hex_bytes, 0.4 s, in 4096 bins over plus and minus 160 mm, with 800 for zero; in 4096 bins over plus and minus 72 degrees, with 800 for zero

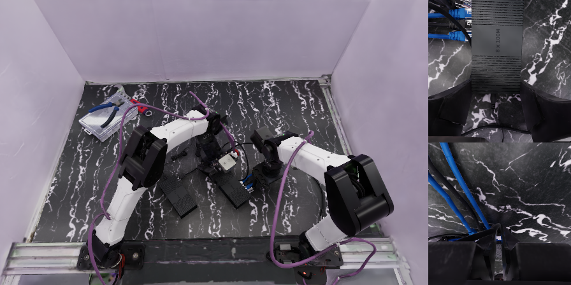R 151 815 338, 4 100 0, 46 -1 -89, 6. L 23 818 383, 44 70 -57, -78 -2 -62, 65. Camera 843, 0 84 53, 100 0 0

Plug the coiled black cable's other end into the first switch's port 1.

80C839800800800800FFF80080080080080080089A
